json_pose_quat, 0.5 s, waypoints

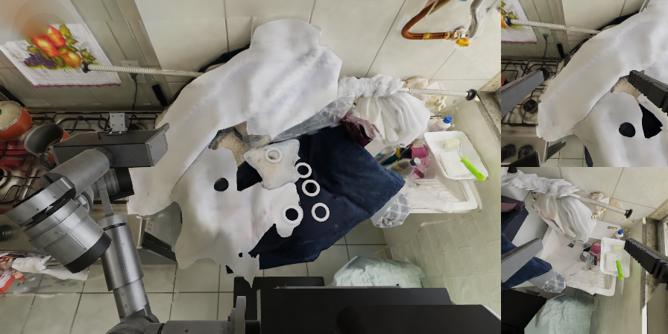R 441 -527 449, 68 11 -73, 23 -97 7, 92. L 417 401 454, 80 1 -60, 3 -100 3, 92. Camera 83 159 893, 47 0 -88, 0 -100 0
{"right": {"position": [0.441, -0.527, 0.449], "rotation": [0.009, -0.921, -0.122, -0.370], "gripper": 0.092}, "left": {"position": [0.417, 0.401, 0.454], "rotation": [0.007, 0.895, 0.019, 0.446], "gripper": 0.092}}

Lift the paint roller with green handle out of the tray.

{"right": {"position": [0.519, -0.607, 0.300], "rotation": [-0.045, -0.955, -0.110, -0.271]}, "left": {"rotation": [0.006, 0.894, 0.020, 0.447]}}
